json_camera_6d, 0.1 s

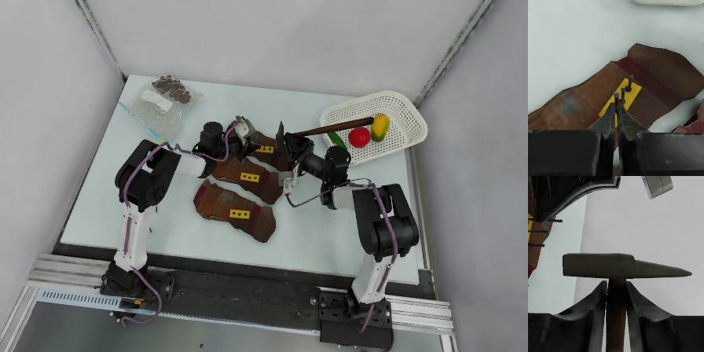R 73 -112 950, -81 -48 33, -5 -51 -86, 20. L -23 -107 1064, 86 -28 43, 45 80 -38, 2. Camera 955, 2 -46 -89
{"right": {"position": [0.073, -0.112, 0.950], "rotation": [-0.578, 0.714, -0.395, -0.047, -0.512, -0.857], "gripper": 0.020}, "left": {"position": [-0.023, -0.107, 1.064], "rotation": [0.236, -0.524, -0.818, 0.454, 0.804, -0.384], "gripper": 0.002}}

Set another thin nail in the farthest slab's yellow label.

{"right": {"position": [0.073, -0.112, 0.950], "rotation": [-0.578, 0.714, -0.394, -0.047, -0.512, -0.858], "gripper": 0.000}, "left": {"position": [-0.023, -0.109, 1.064], "rotation": [0.233, -0.529, -0.816, 0.462, 0.799, -0.386], "gripper": 0.000}}
